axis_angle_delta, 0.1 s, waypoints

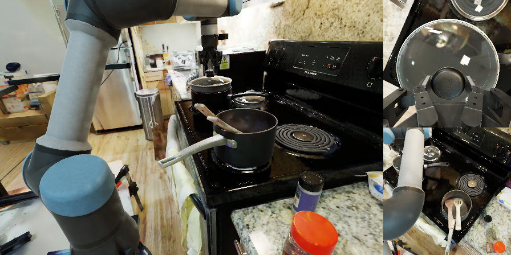R 431 585 245, 0 0 -100, 50 -87 0, 51. Camera 181 -315 404, 13 89 -44, 98 -18 -8

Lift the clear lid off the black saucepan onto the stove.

position: 0.0 -0.1 -1.4; rotation: 0.34 0.17 0.93 0.4; gripper: 1.1
